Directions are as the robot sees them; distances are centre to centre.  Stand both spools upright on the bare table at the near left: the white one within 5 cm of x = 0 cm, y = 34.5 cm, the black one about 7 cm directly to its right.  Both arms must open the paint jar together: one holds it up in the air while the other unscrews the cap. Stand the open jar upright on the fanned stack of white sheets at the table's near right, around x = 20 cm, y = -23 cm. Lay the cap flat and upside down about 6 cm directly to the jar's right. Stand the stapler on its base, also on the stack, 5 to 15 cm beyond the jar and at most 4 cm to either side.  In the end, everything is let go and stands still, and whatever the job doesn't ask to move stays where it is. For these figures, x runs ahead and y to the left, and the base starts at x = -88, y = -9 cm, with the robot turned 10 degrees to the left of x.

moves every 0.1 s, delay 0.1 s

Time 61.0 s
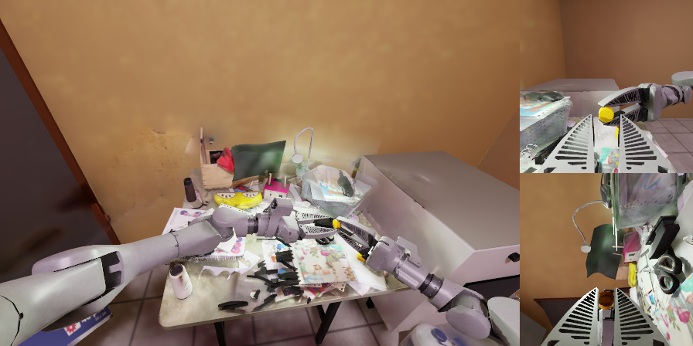C534 R564628371432496573493600499026e600600241 L558628368598515513513500401044e423577302 E500533

R510507497502499487490 L484497500500498500500
R510506498503500488490 L485496501
R510507497503500488490 L484498503499497500500
R510507497502500488490 L484498504499496500500
R510506497502500488490 L484499504499496501500
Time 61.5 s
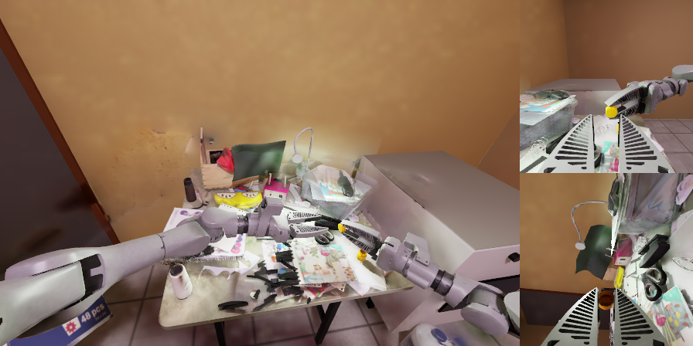C534 R569630369432508573514599503026e605597237 L551626369598515516516500401044e417575300 E500533

R510507497502499487490 L484500505499495501500
R510507497502499487490 L484500506499494501500
R510506497502500488490 L485501505499495501500
R510507497502500488490 L485500506499495501500
R510507497503500488490 L484499507499494501500
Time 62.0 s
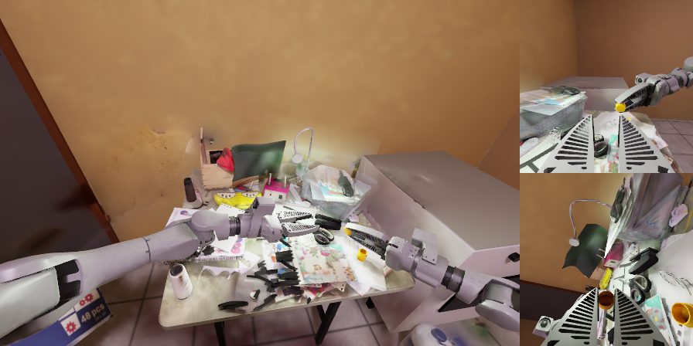C534 R574633368434520573535594506026e609593233 L544626371596516523524499403044e410574296 E500533

R510506497503500488490 L484500506499494501500e489501488
R510506497502499488490 L485501506499495501500e490501488
R510506497502499488490 L486504503499495501500
R510505498502500488490 L485502504499495501500
R509506497502500488490 L485501504499495501500
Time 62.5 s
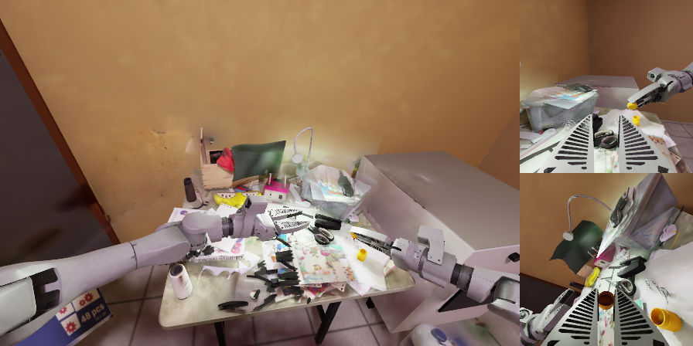C534 R579635367439530573553584510026e612590229 L537626374593518532533499406044e405573291 E500533

R509506496503499488490 L485501506499494501500
R510506497503499488490 L485501506499494501500
R510505498502500488490 L485500505499495501500
R509505497502500488490 L484500505499495501500
R508505497503499488490 L484500506499495501500
